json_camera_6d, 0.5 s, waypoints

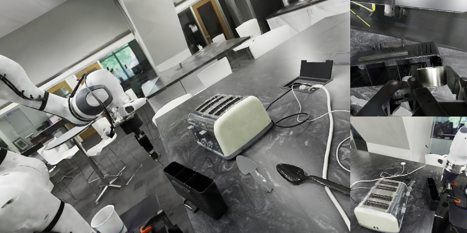R -79 139 793, 53 83 16, -26 -2 97, 42. Camera 505, -49 -82 -30
{"arm": {"position": [-0.079, 0.139, 0.793], "rotation": [-0.805, 0.558, -0.200, -0.256, -0.023, 0.966], "gripper": 0.042}}

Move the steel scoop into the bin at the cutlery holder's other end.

{"arm": {"position": [-0.059, 0.168, 0.803], "rotation": [-0.784, 0.592, -0.189, -0.256, -0.031, 0.966], "gripper": 0.002}}
